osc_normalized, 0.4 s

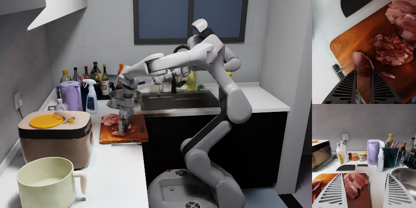R 362 -267 244, 94 0 -35, -1 -100 -2, 119. L 482 62 56, 14 -9 -99, -57 -82 0, 41. Base. Camera 470 1772 855, -10 -93 -34, -99 11 0

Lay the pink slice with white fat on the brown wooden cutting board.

[0.000, 0.000, 0.000, 0.000, 0.000, 0.000, -0.98, 0.008, 0.006, -0.039, -0.001, -0.007, -0.003, 0.38, 0.000, 0.000, 0.000]
